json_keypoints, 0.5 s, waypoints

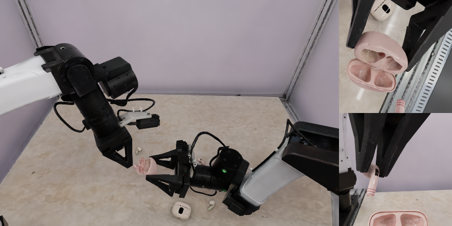R 174 45 191, 4 99 17, 100 -4 -1, 49. L 157 102 246, -22 -37 -90, -83 -42 37, 13. Camera -146 -6 657, 75 2 -66, 3 -100 0
{"right": {"points": [169.1, -72.9, 170.9, 139.0, 46.6, 191.4, 208.2, 44.1, 190.8]}, "left": {"points": [183.0, 145.9, 354.2, 142.7, 94.5, 252.1, 170.3, 108.5, 239.6]}}

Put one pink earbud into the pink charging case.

{"right": {"points": [167.9, -72.9, 170.4, 144.8, 46.6, 191.1, 202.8, 43.8, 190.6]}, "left": {"points": [182.7, 145.4, 360.8, 149.5, 90.1, 258.6, 173.9, 102.0, 248.3]}}
